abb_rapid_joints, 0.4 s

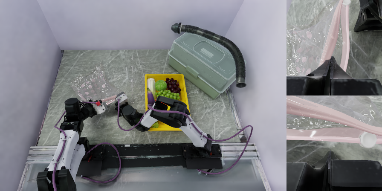R joints 67 132 58 60 28 8, 283 159 17, 77 60 -19, 61 -79 -3, 0. L joints 5 37 12 -5 40 58, 248 237 103, 72 -58 -38, -68 -46 -57, 2. Camera -206 22 942, 51 -2 -86, -2 -100 1
T_ROB_R: MoveAbsJ [66.9,131.7,58.5,60.4,27.8,7.6], vmax, fine, tool0;
T_ROB_R: g_MoveTo 0.0;
T_ROB_L: MoveAbsJ [4.8,37.2,12.3,-5.0,39.6,58.4], vmax, fine, tool0;
T_ROB_L: g_MoveTo 1.5;

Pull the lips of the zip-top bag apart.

T_ROB_R: MoveAbsJ [66.1,133.3,58.9,58.2,27.7,7.1], vmax, fine, tool0;
T_ROB_L: MoveAbsJ [-0.4,27.0,10.4,-11.4,30.5,56.9], vmax, fine, tool0;
T_ROB_L: g_MoveTo 0.0;
